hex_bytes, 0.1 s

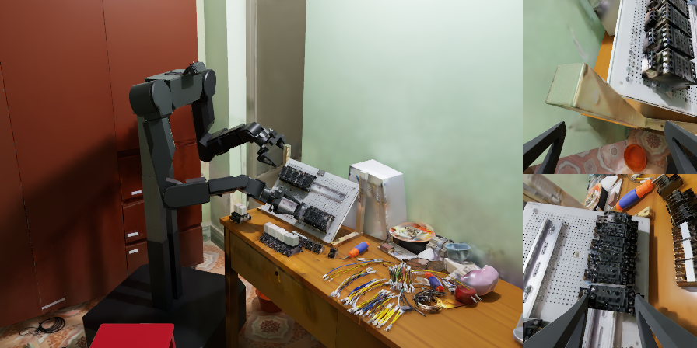R 130 773 1736, 90 39 -17, -42 76 -50, 46. L 86 669 2044, 73 62 -29, -61 39 -69, 99. Camera 874, 0 34 94, 100 0 0

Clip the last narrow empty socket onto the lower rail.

8017FE805800800800B02800800800800800800036
